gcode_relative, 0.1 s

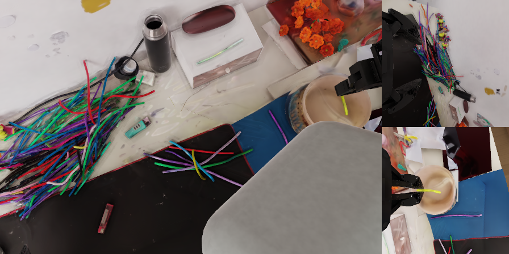R 249 -400 150, 7 -1 -100, 24 97 0, 6. L 266 444 216, 74 -31 -60, -37 -93 1, 92. Camera 160 70 905, 23 -11 -97, -44 -90 0

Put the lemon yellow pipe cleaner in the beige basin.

T1 G91 G1 X-1.4 Y-1.1 Z-29.9 A0.0 B0.0 C0.0 S1.1
